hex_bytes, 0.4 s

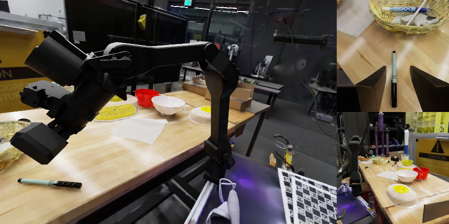R -226 223 295, -64 77 1, 0 -1 100, 33. Camera 337, 5 37 93, 99 -13 0

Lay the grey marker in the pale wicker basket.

7787E27877E07D77EE9B1
